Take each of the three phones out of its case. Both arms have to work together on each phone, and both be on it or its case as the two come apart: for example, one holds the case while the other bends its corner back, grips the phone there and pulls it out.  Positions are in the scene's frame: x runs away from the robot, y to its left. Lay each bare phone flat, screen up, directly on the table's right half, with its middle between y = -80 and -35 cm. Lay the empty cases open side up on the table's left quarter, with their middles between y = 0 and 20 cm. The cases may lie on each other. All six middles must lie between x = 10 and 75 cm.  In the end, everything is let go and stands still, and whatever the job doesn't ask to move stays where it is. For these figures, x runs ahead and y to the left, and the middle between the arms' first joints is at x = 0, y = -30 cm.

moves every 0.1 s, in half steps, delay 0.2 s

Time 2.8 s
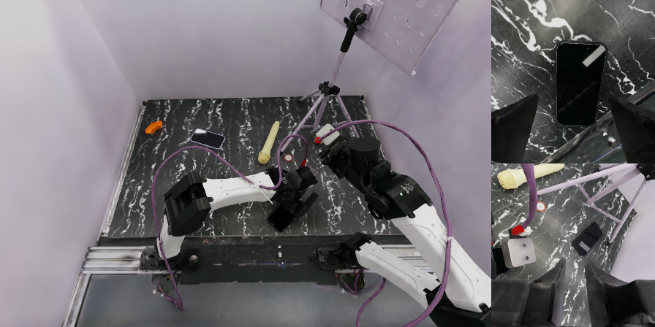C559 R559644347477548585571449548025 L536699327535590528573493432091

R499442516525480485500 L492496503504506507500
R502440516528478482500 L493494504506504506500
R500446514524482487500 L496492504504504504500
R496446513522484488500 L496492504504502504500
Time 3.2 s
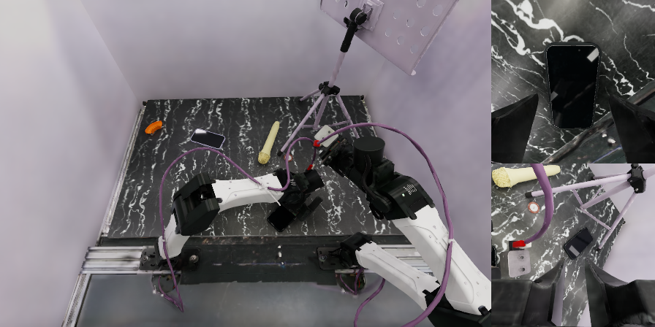C559 R559642348475545586564441550025 L538701326532591526570495429091

R496450513522484488500 L497492503
R496446513524482487500 L502492504
R499444513525482485500 L503494503
R497448511522484488500 L503498500
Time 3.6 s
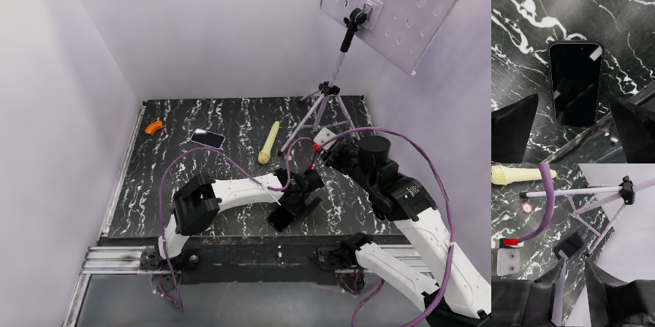C559 R560639349472543586555434550025 L537700326530591527570498429091

R496454510518488493500
R496458507516492498500
R496460507513494501500
R497460506514496503500
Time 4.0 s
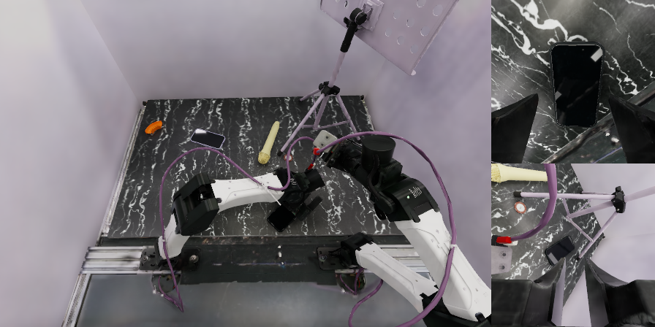C559 R560638350470541586548428550025 L537700327530591527570498428091

R497460506513498504500
R497464506511498503500
R497472503509498503500
R499486501
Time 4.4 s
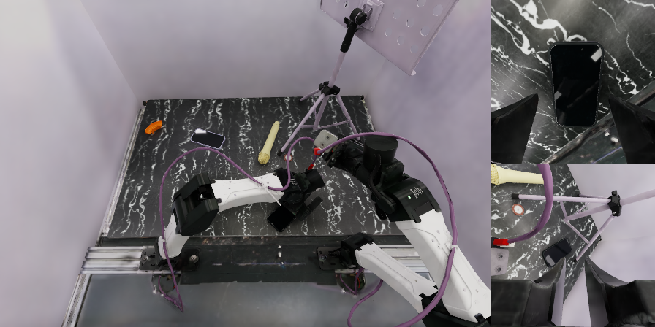C559 R560635350468538587547426549025 L537700327530591527570498428091

hold
R501504499
R501504499
R501504499
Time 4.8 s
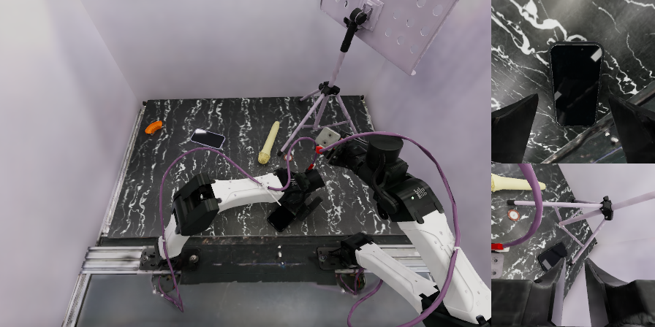C559 R559632350467535588547425547025 L537700327531591527570498428091

R500504500
R500506500
R500506500
R500504500
R500504500
R500504500
R500504500
R500506500
R500504500
R500504500
R500504500
R500504500
R500504500
R500504500 L503514503500500497500
R500504500 L507528504500500494500
R500504500 L506528503
R500504500 L504532504
R500504500 L506528506
L506528506
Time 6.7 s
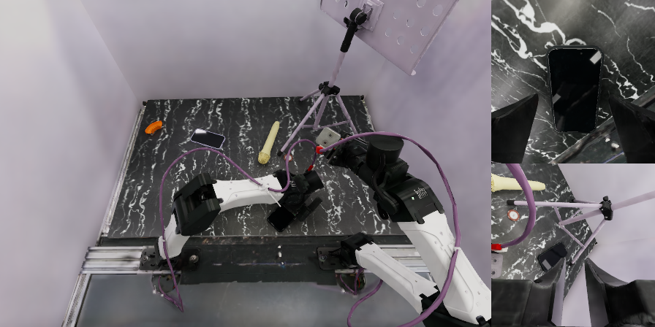C559 R559632350467535588547425547025 L538702327532590528570497428091

R500504500 L499526504
R500504500 L499526504
R500504500 L499524504
L500526503
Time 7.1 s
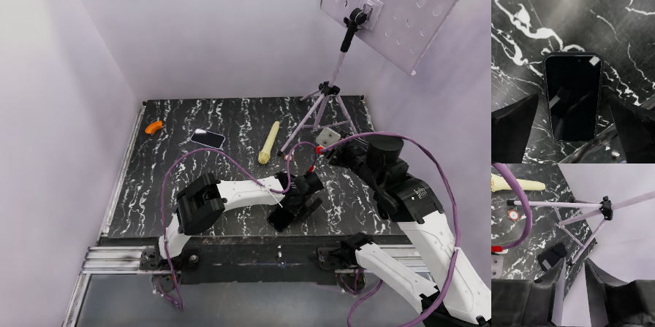C559 R559632350467535588547425547025 L539705327533590528570497428091

R500504500 L499528504
L496522502
L496516502
L494510500
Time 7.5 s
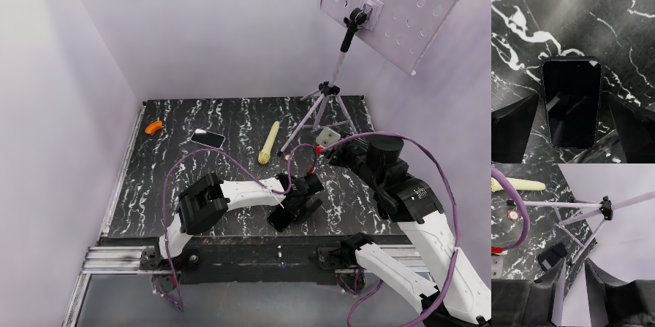C559 R559632350467535588547425547025 L540708328533590529570497428091

L494508500
L494508500
L492508500
L492508500
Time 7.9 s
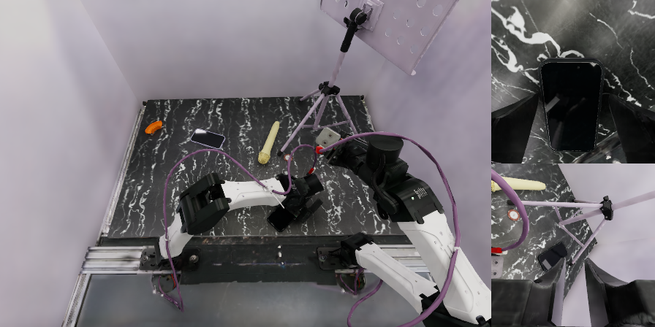C559 R559632350467535588547425547025 L541708328534590529570497428091

L493506502
L496502504
L499500504
hold
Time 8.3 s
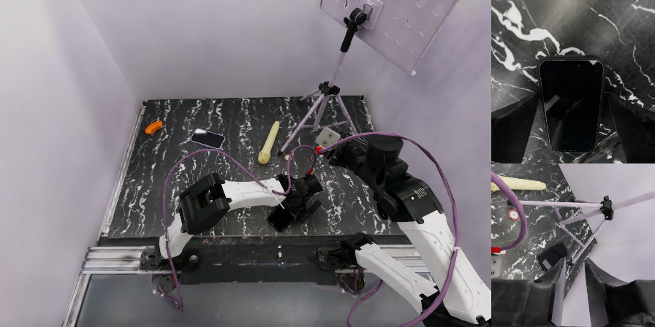C559 R559632350467535588547425547025 L540709327533590527569496428091

hold
hold
hold
L500500500500500500460
L500500500500500500460
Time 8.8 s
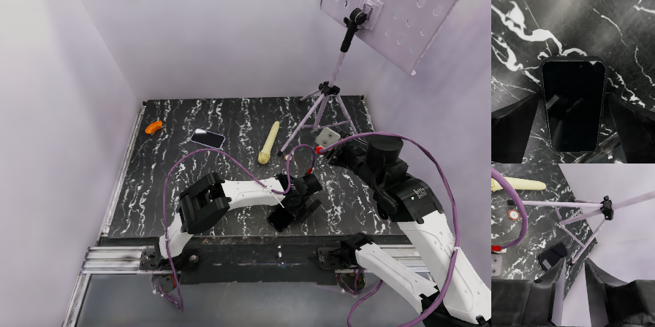C559 R559632350467535588547425547025 L540709328533590527570496428091

L500500500500500500460
L500500500500500500460
L500500500500500500460
L500500500500500500460
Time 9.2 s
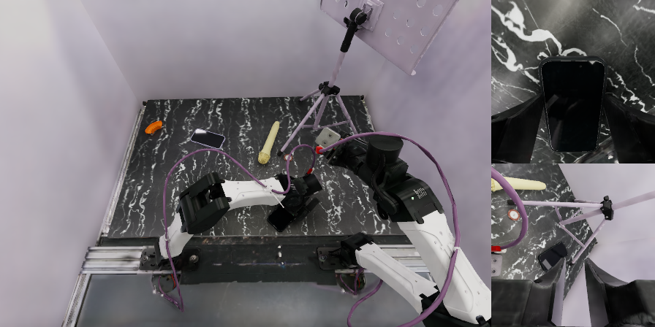C559 R559632350467535588547425547025 L540709328533590527569496428075

L494472506500498500490
L486444512500496500490
L465430528499490499490
L447416544500484497490
L446410548501482493490
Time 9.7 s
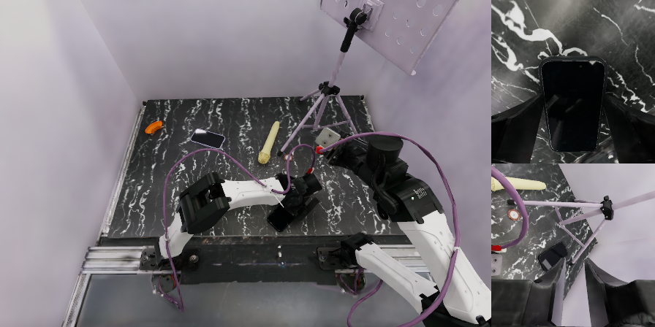C559 R559632350467535588547425547025 L539709328532591527570496428075

L442406552503480489490
L439412549503480489490
L433422547501480490490
L447436535500484492490
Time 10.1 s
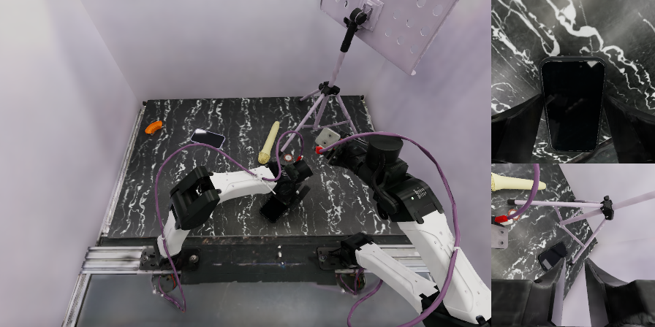C559 R559632350467535588547425547025 L530704337529591529576496436075

R476510502506494497500 L446438536500484492490
R452520504510488493500 L446436536501484490490
R431524506517480491500 L436432544500482489490
R442502508523484494500 L446434536503484489490
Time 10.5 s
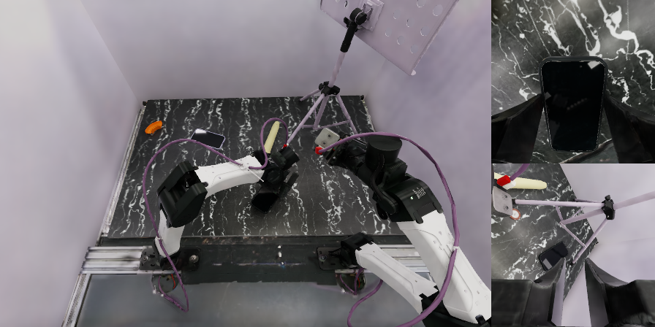C559 R558635350467536587545425549025 L521700344526592530582495444075

R448488514528486497500 L443432539503484489490
R444482515531486497500 L444436538504486490490
R428488514532482495500 L436436541501484490490
R441484513528486497500 L446440534503486491490
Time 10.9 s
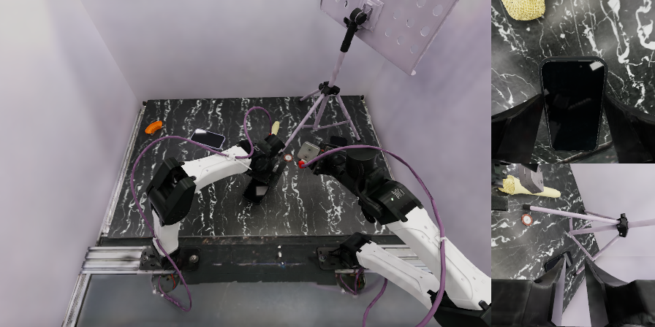C559 R549642350459536584535421551025 L512696353525591532588493453075

R441484515528486497500 L443438537503486491490
R440484517530486498500 L443436537503486491490
R427490513532482498500 L439432541504484490490
R439486511528484499500 L451432536504486490490
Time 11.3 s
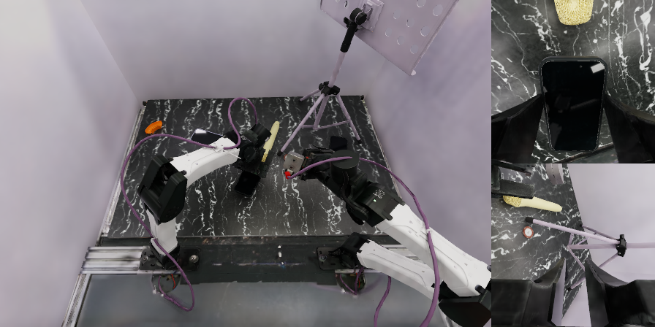C559 R539646351453532582526416548025 L502694360522592533592492461075

R439482511528484499500 L451424542508486489490
R437476511530484501500 L454418545508486489490
R422484509531480499500 L449412553508484486490
R435482507528482502500 L459416546510488487490
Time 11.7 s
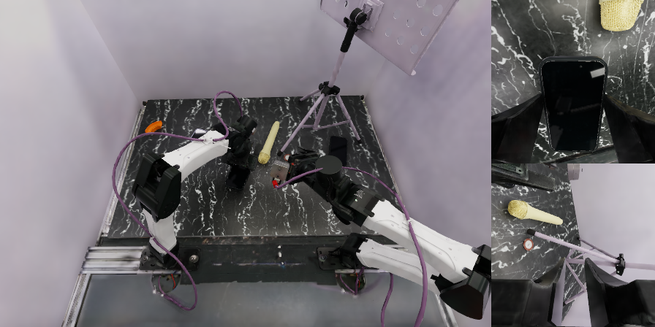C559 R530651352447529580516411544025 L492693366519593532595491471075

R437484508527482501500 L454420548510486487490
R432480507528482502500 L453428543507488490490
R419478503530476504500 L447426549505484489490
R431478500527478504500 L458432543507488490490
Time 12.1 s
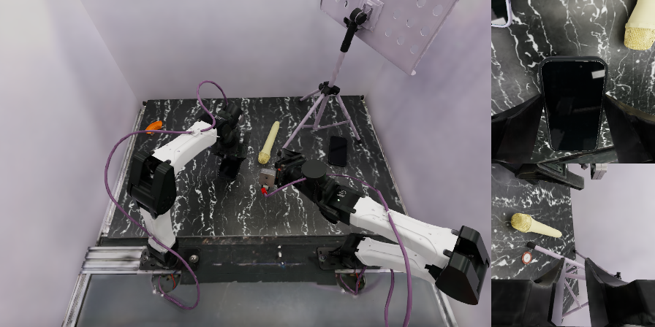C559 R521656353442528577507408538025 L483688374518592535597489480075

R429484501527478504500 L475450526504492493490
R419480500530474504500 L499470504
R409486499531472502500 L511478494
R402492498531468499500 L514474497501504496490
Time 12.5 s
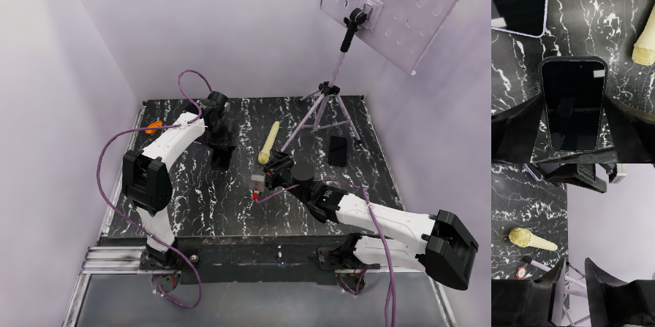C559 R511660354436524573500405531025 L474681381517591538598486488075

R405486498533468501500 L516470501506504494490
R408478498531470502500 L514468503506504494490
R428462494527476507500 L514472503507504496490
R432448496526478511500 L510476501506504497490
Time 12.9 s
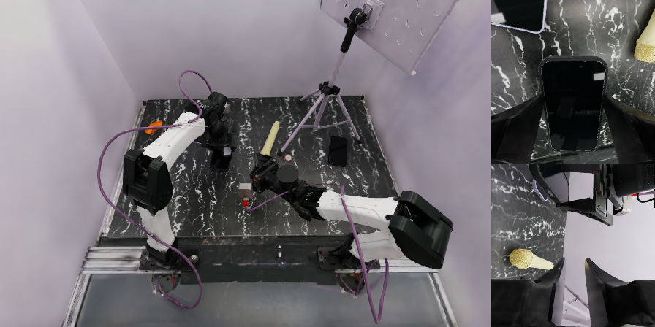C559 R500668355429525566488404523025 L474682380517591537598486488075

R435436499526480514500 L507486498
R435438501526480514500 L501488499
R441448498521482512500 L497490500
R446450495519484512500 L497490500
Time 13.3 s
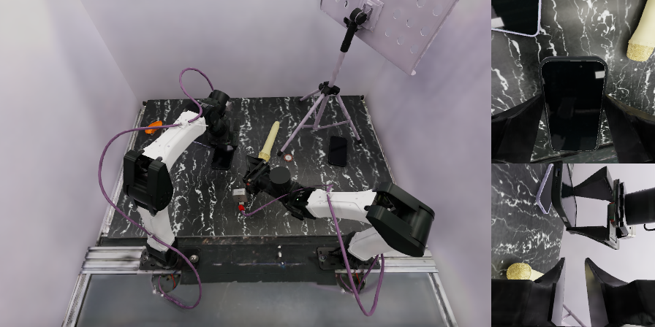C559 R493671355424524561483403516025 L476680380519591537598485486075

R452446495519486512500 L499490501
R453444497517488514500 L499490501
R456444497517488514500 L499490501
R456448497516488512500 L499490501
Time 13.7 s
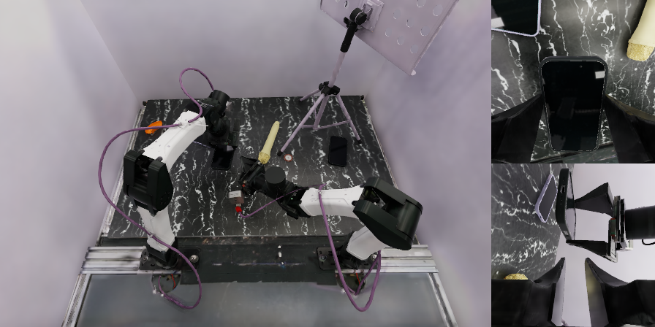C559 R489673355422523558480403512025 L476680380519591537598485486075

R459448497516488512500 L499492501
R463446495514490514500 L499496501
R469444495512492514500
R474444495512494514500
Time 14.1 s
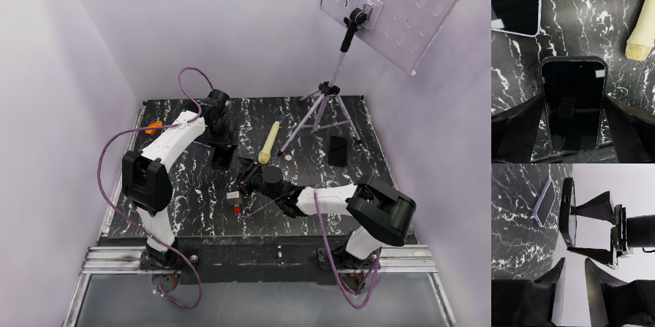C559 R486674355420522556479403509025 L476678380520590538598485486075

R474444495510494515500
R474444495510494515500
R476446496510494515500
R479452496509496514500
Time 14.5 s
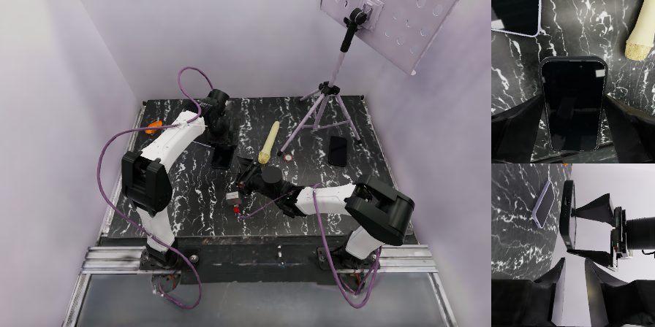C559 R485673355420521555479402508025 L476678380520590539598485486075

R489466497506498508500
R496484499
R500494500
hold
